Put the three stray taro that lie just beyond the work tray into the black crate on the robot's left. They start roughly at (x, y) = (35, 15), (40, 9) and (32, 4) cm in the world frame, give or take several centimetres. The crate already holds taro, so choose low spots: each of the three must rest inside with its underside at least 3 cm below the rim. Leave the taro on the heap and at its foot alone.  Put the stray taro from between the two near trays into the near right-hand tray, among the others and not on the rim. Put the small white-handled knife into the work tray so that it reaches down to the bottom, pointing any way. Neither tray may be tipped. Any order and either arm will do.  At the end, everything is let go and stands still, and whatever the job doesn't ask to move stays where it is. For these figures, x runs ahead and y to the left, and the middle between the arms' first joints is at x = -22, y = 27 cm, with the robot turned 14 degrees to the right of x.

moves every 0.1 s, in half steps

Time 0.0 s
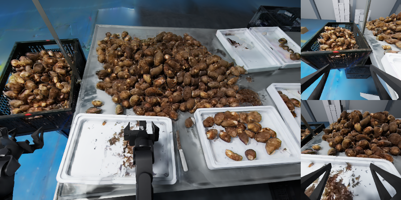C557 R507656318492535593600502507099e527667203 L392656308492536593600498509099e391667191

R517498493494500496461
R537496489491500493461 L504502498
R569478470481498486474 L504502498
R600460452472500480494
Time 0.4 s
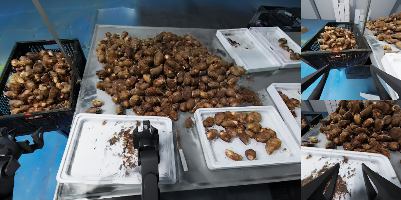C557 R514657314492550586599498510058e535665203 L392656308492536593600498509100e391667191

R620460432457500480500
R621478416445500483500
R629488414449500482500
R631496414453498484500
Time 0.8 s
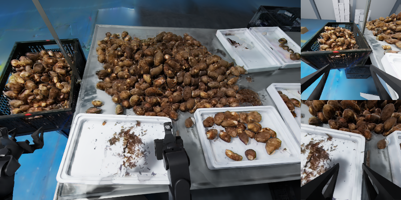C557 R536655297495580560598494516059e557654201 L392656308492536593600498509100e391667191

R623512420457498484500e637396449
R612518431463498487500e628384450
R591526445467498489500
R569528464474506496500
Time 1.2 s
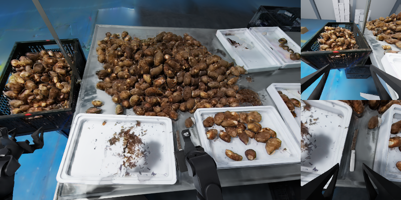C557 R554658284500592539597491522059e577636193 L392656308492536593600498509100e391667191

R536522483486506501500e529462488
R521510492494504498500e525468492
R514502497
R504504498
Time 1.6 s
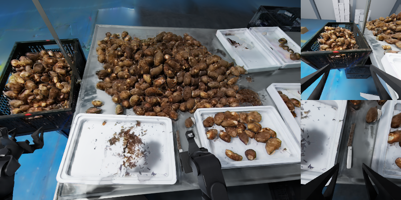C557 R558659283501594535597491521059e581632192 L392656308492536593600498509100e391667191

R502506498
R504504498
R504504498
R502504498
R502502500
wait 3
R499502518502502504495
R495502536504504504495
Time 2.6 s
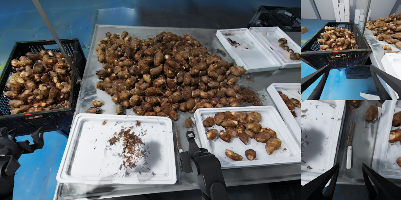C557 R558660284501594534598492519056e581632193 L392656308492536593600498509100e391667191

R493534534494506505492e519482542
R492564519481504507492e524472544
R504576496472500500492
R512562503480504502492
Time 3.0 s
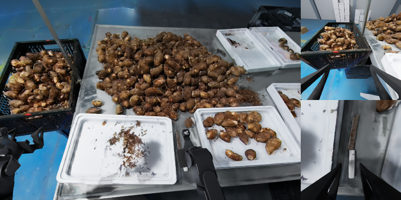C557 R557672286498597524599498516044e583630200 L392656308492536593600498509100e391667191

R505544506486504503492e518474530
R506538504488504501492e525464532
R510514501492496495492
R512500505498500498492
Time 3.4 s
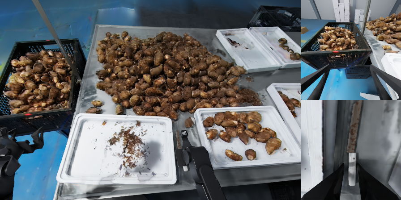C557 R557678286497599517599500515031e585627203 L392656308492536593600498509100e391667191

R508500503500500498492
R506500502500500500492
R504498502500500500492
R502496504500500500492
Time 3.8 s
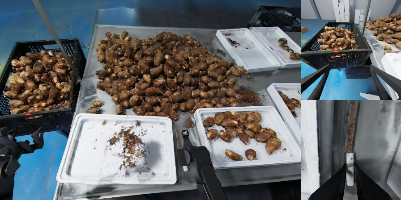C557 R558678286498599517599500514019e585627204 L392656308492536593600498509100e391667191

R500498502500500500492
R498500502500500500493
R500500502500498500495
R500500502500500500495
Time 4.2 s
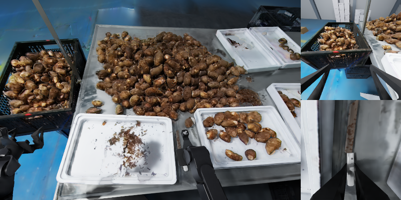C557 R558678286497599517599500514018e586626204 L392656308492536593600498509100e391667191

R500500500500500500506
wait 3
R506490500502498498500
R512482501
R516460503508498495500e532442503
R518440505513498493500e540424501
R502414502517488489500
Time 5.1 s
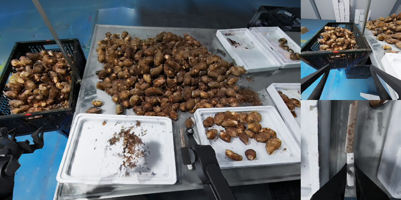C557 R562671288501598521599496514018e590618205 L392656308492536593600498509100e391667191

R465406507524484496500
R413408513528480504500
R378412518526476506500e505488541
R353444510516468503500e496502572
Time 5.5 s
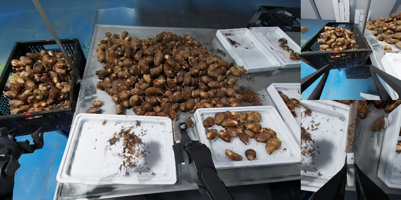C557 R546657291496594535597495524018e590616208 L392656308492536593600498509100e391667191

R343480485502460498500
R362524475490468499500
R372552475484476505500e456556573
R427560482482490503500e473524554
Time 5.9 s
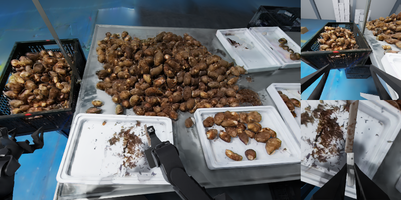C557 R521664286490596525591498542018e585624222 L392656308492536593600498509100e391667191

R477554492484498499500
R508548503486506497500
R509544507486508497500e498490526
R500524506492504499517e500486524
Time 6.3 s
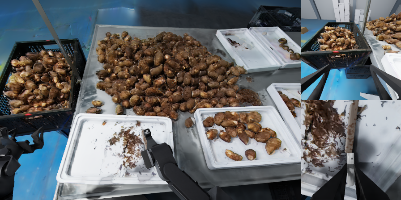C557 R520673285492599514592502540020e583624226 L392656308492536593600498509100e391667191

R505504506500500496517
R510496503502500498512
R508494503
R508496503
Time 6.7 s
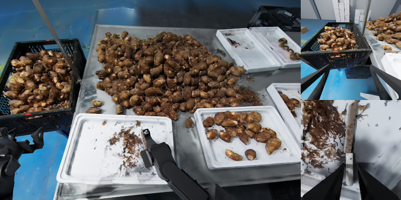C557 R520674285493599514592501540033e583623228 L392656308492536593600498509100e391667191

R506496502
R506496502
R502498500
hold
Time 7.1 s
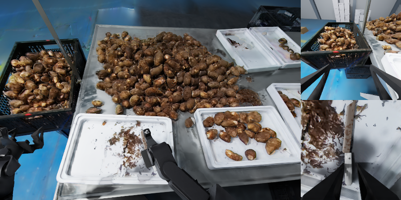C557 R521673285493599515592501540033e584623228 L392656308492536593600498509100e391667191

hold
hold
R506486500504500498500
R514474501506500497500
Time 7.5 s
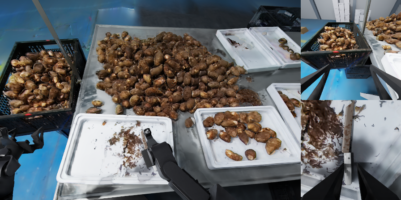C557 R522673286494599515592499539033e584621227 L392656308492536593600498509100e391667191

R510434503518492501500e532440499
R496400504530484506500e541422495
R501410516526500504540
R496446524515520511540
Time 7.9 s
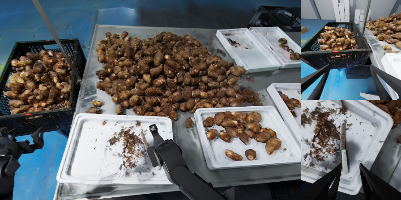C557 R526659289493595530593495537055e590611226 L392656308492536593600498509100e391667191

R507474535511540515540
R527482538507556515520e493508517
R537492543505556512509e492502523
R540494549503550510500
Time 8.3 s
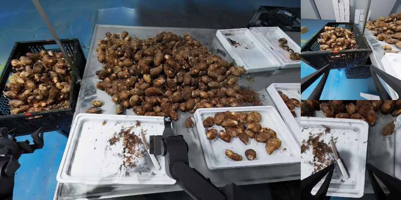C557 R533654296498593537600502500084e588612229 L392656308492536593600498509100e391667191

R548502552501554510500
R542504554503554510500
R546496556505554510500e485504539
R550496554503554510500e486494543
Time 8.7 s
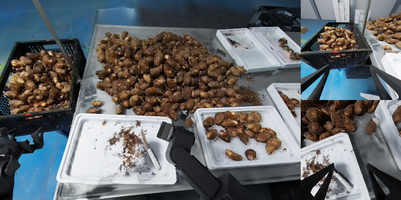C557 R543654306506592538592510462084e586615234 L392656308492536593600498509100e391667191

R556492555503554506500
R554494555505556508500
R540508551503558512500
R536514547503560514500
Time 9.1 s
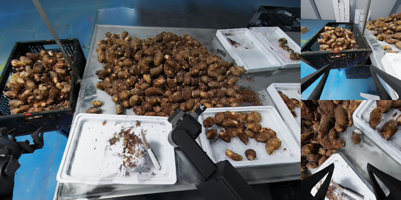C557 R555653315517591537568516429084e582615241 L392656308492536593600498509100e391667191

R546534548495546510500
R556554547490530505500
R570542550494518503500
R570524550500508502500
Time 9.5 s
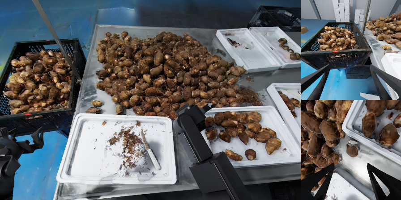C557 R567659325521593531555515418084e578619245 L392656308492536593600498509100e391667191

R542508530502506502500
R509506511500506504500e497496508
R488504505
R492498505
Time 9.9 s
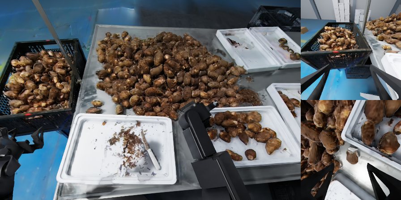C557 R571660327520593531553517417084e577619246 L392656308492536593600498509100e391667191

R492502503
R492502503
R494500502
R494500502
R496500504
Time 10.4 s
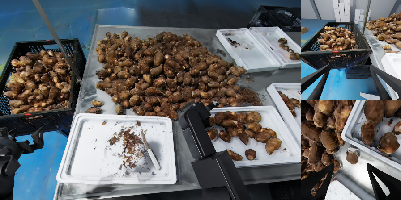C557 R571660327520593531553517417084e577619246 L392656308492536593600498509100e391667191

R496500502
R496500502
R496502500
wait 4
R496518496500498496495
R491536491500496494495
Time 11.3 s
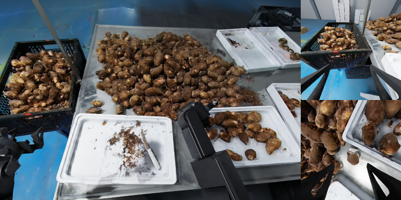C557 R570661328522592533553517417081e576621246 L392656308492536593600498509100e391667191

R500540498514498481492
R519530510527500468492
R507518515520498478492
R499512518511498487493
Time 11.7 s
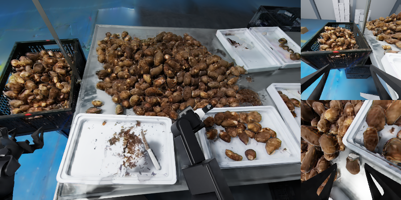C557 R572666331538581545558517420070e572630243 L392656308492536593600498509100e391667191

R507530511497502492500e475524506
R514554497484508497500e475520512
R517568489480510500500
R517556489482508499500
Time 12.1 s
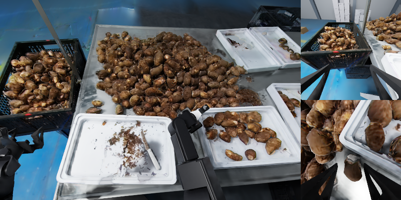C557 R573674331541583538556510417067e567634245 L392656308492536593600498509100e391667191

R514528495490504497495
R506512498496502498495
R504502500498500500492
R502502500498500500492
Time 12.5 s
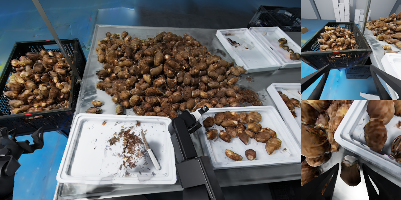C557 R574676331542584535555508417058e567634245 L392656308492536593600498509100e391667191

R504500500500500500492
R506500498500500500492
R504502498500500500492
R504502496498500498492
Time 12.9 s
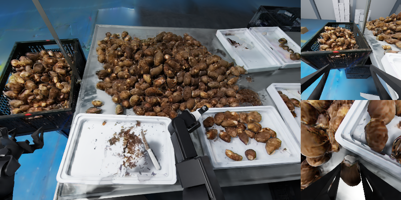C557 R574676331542584535555507417046e567633246 L392656308492536593600498509100e391667191

R502502496498500500492
R506500498500502500495
R504502498500502500495
R502502498500500500506
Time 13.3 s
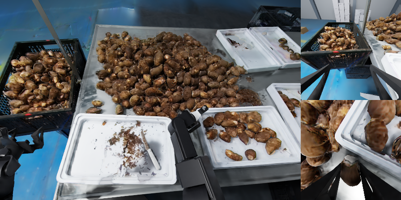C557 R574676331542584535555507417046e567633245 L392656308492536593600498509100e391667191

R502502498
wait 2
R506494495502500498500
R513488491
R506466495510498501500
R508444497516496499500
R504414500522494500500
R500398502526490500500
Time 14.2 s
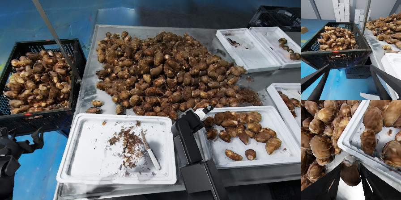C557 R576667330542580543556514419046e571632241 L392656308492536593600498509100e391667191

R526410480516484495500
R550430458505478492500e560466433
R577462440489468489500e572452410
R583486437483458491500
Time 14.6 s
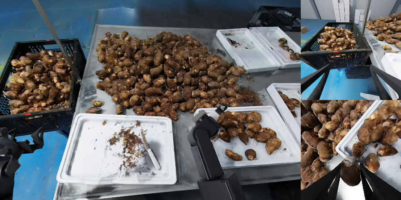C557 R586658323534580549572511432046e582624228 L392656308492536593600498509100e391667191

R577486438480450494500
R571472444484446495500
R572462454489448493500
R576470450487450493500
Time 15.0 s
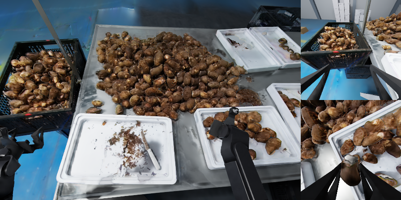C557 R596655313513586550594505468046e594607212 L392656308492536593600498509100e391667191

R586482451485452493500
R594488452485454489500
R594484460489452491500
R585478467490450495500
